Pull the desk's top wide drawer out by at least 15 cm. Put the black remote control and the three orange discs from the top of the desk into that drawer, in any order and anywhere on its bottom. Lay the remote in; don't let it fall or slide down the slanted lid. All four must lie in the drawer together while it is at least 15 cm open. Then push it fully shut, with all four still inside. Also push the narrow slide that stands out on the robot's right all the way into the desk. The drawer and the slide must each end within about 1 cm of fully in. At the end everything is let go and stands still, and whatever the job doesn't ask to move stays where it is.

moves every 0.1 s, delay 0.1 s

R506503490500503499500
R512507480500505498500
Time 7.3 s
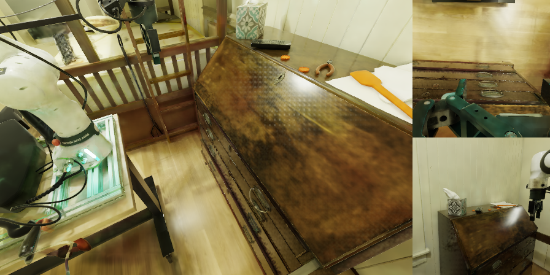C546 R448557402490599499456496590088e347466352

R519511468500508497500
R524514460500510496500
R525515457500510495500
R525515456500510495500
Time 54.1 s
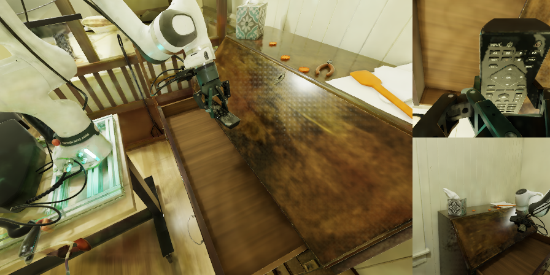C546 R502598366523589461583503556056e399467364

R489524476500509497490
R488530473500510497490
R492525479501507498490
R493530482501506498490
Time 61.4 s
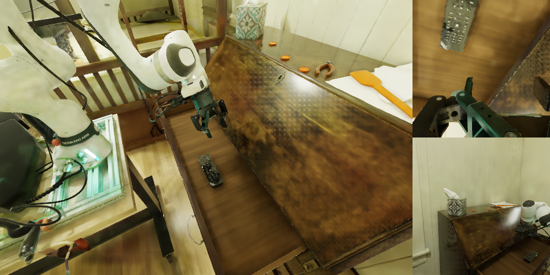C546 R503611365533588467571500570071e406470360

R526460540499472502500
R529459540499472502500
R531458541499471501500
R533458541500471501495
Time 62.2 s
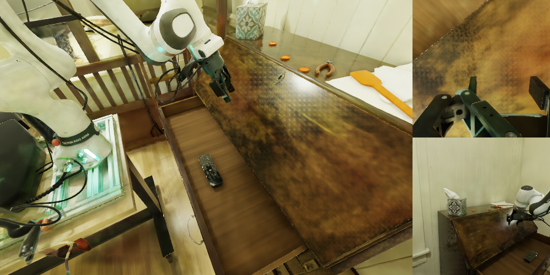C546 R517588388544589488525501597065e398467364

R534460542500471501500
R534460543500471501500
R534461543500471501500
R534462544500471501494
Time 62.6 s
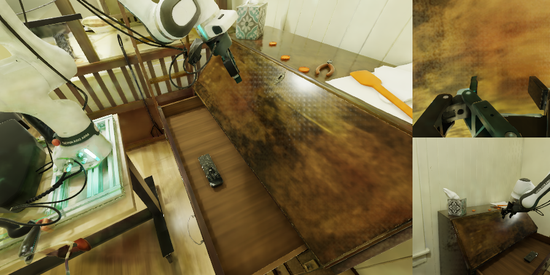C546 R525576400547588500497501600064e398466366

R534464546500470503494
R537467551500470504494
R540469555501470504500
R541478555502474504500
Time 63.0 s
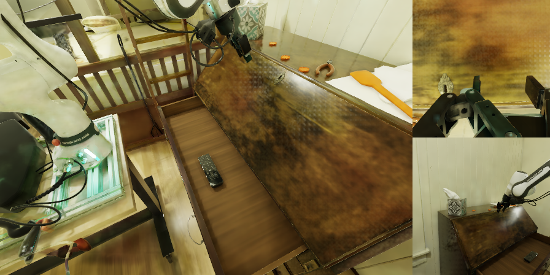C546 R533562414546588512466505594056e401468366

R541487553503479504500
R540494551504482505500
R532501540503487505500
R533506538503490504500
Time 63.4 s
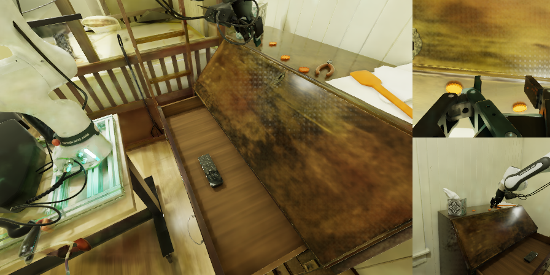C546 R540556425543588520451504587056e409471364

R535510538502492504500
R538512541501493504500
R534512534501495504500
R536515534501496504500
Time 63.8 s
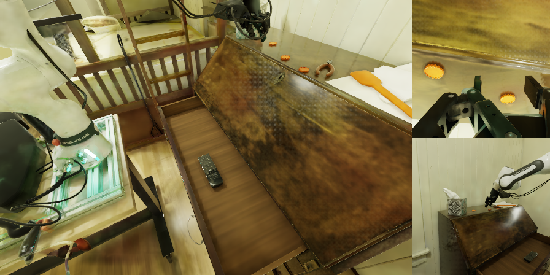C546 R548556436540588524443503582056e419478365

R538517534501498503500
R542518537500499503500
R535518531500500503500
R535520531500501504500
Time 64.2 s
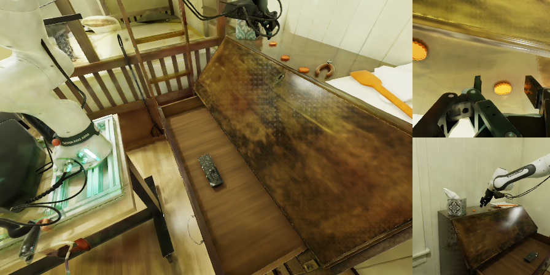C546 R556558445539588526441503581056e428486369

R534520528500501504500
R533519526500501503500
R531519525500502503500
R527519521499502503500
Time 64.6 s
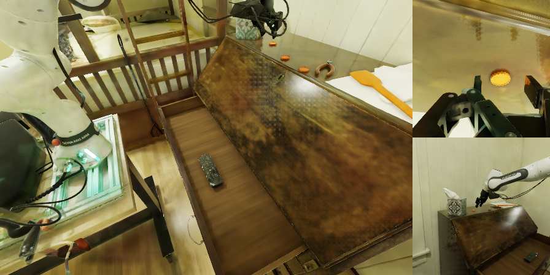C546 R562560452539588527440502580056e434494373

R520518515499502503500
R517517512499502503500
R514516510499502503500
R513515509498502503500
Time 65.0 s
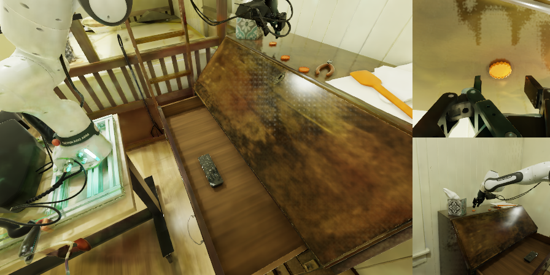C546 R567562456538588527441501580056e439501378

R512516509498502503500
R512516509498501502500
R511517510498501502500
R510517508498501502500
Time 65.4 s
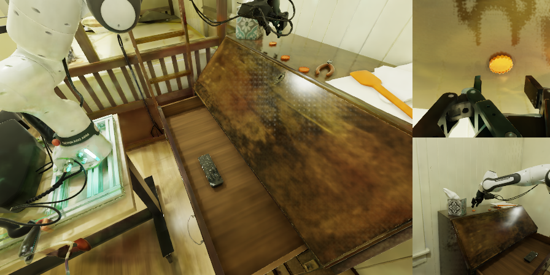C546 R570562459539588527441501581056e440505380

R508517506498501503500
R506516504498501503500
R504515502498501503500
R503515501498501502500
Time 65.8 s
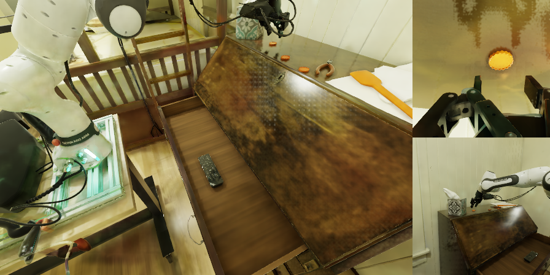C546 R571562460538588528441500581056e442509383

R502515501498500502500
R502512501
R503505501
R503499499
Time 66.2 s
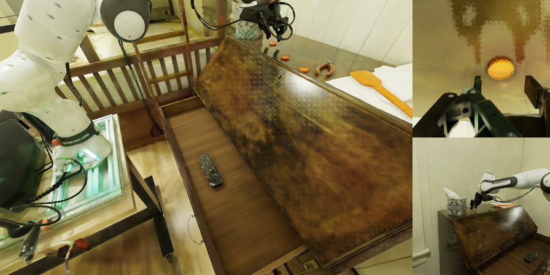C546 R571567461536589526441500581056e442511384

R502495498
R501495498
R500497498
hold
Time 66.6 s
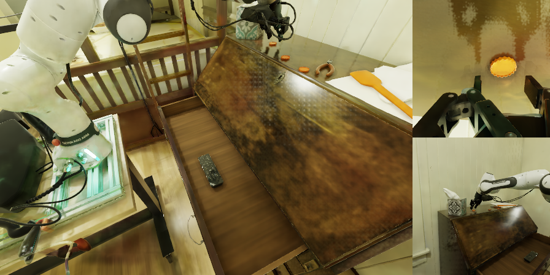C546 R572566460537589526442501581056e443512385

R498501500
R498501500
R498501500
R498501500
R498501500
R498501500
R498501500
hold
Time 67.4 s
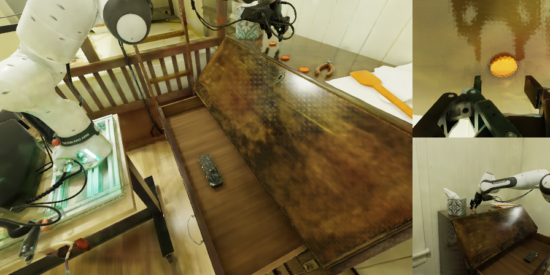C546 R572566460537589526441501581056e443512385

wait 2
R499498499
R500498499
R499501499
R498503499
R498506498
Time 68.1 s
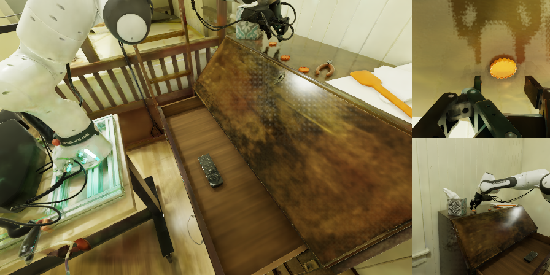C546 R572567460537589526441501581056e443512384

R498507499
R499507499
R500507500
R500504500
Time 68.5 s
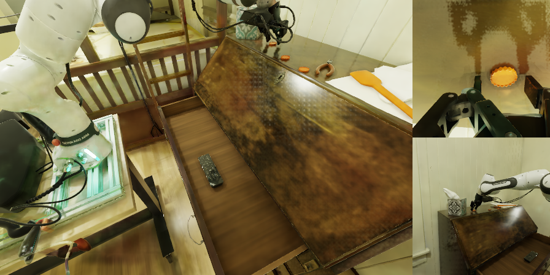C546 R571569459536590525441501581056e443512384

hold
hold
hold
R501499501501501499460
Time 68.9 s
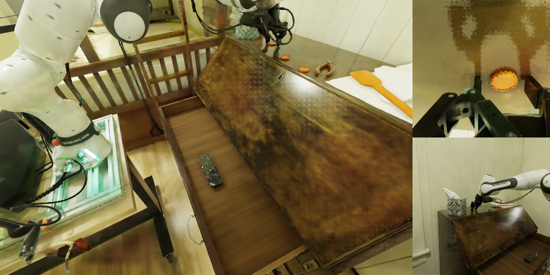C546 R571570459536590525441501581056e443511383

R501500501501501499460
R501500501500501500460
R500502501500501500460
R500502500500501501467
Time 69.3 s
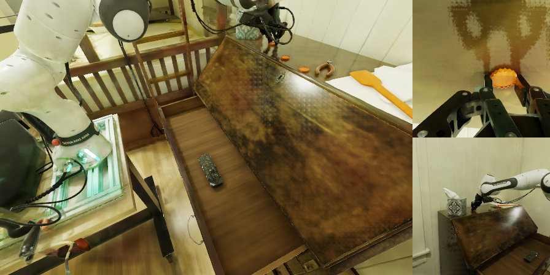C546 R571570460537589526441501580031e442511383

R500503500500501501469
R500503500500501501469
R500503500500501501469
R500502500
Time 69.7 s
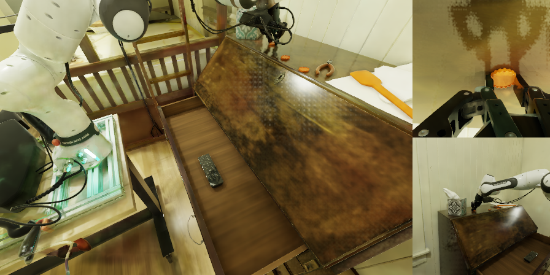C546 R571570460537589526441501581031e442511383

R500502500
R500496500
R500489500
R497477498
R493466497
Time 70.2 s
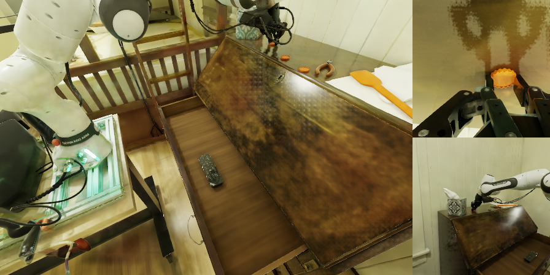C546 R571569459537589526441501581031e442510383

R491460497
R489459496
R491470496
R493481497
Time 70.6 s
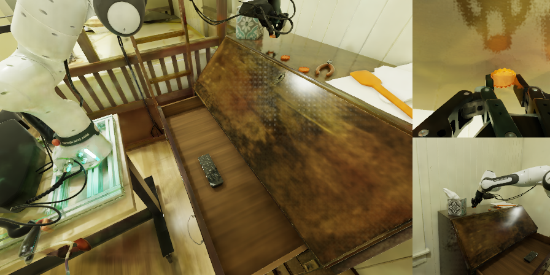C546 R570559459538589526442501581031e441507383

R494491497
R495496498
R495496498
R496495498
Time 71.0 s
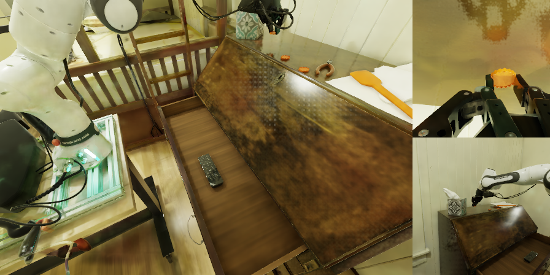C546 R569559459537589525442501581031e440506383

R496494499
R496495499
R497496500
R498499501
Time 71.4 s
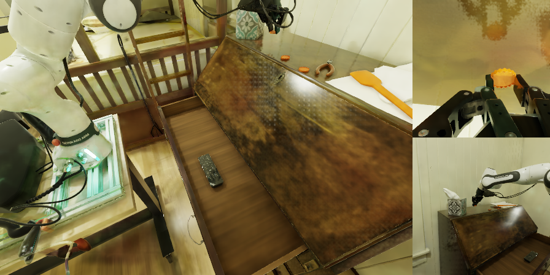C546 R569557458537590525442501582031e440505382

hold
hold
hold
hold
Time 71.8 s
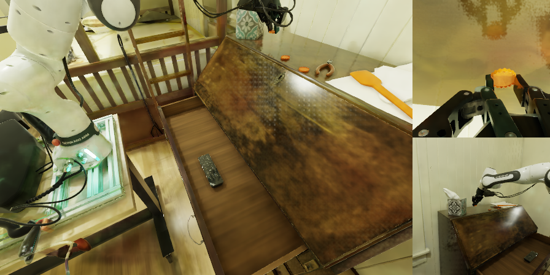C546 R568557458536590525442501581031e439504382

hold
hold
hold
hold
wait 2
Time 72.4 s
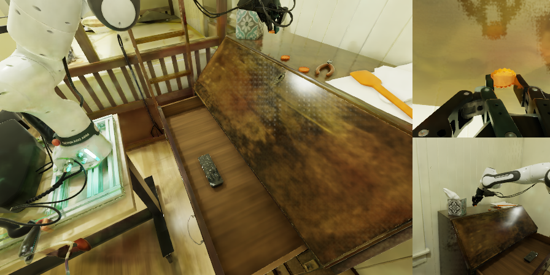C546 R568557458536590525442501581031e439504382

R491500494
R481499487
R470499479
R460498472
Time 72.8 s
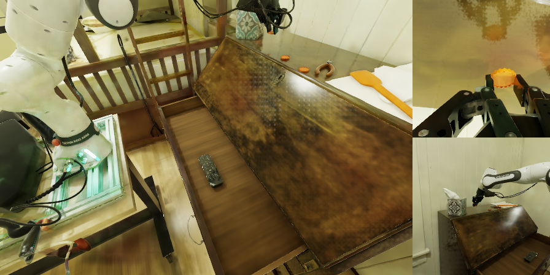C546 R566558457535590527441499581031e437500379

R453498467
R449502464498502499490
R448506463498503499490
R448509463498503499490
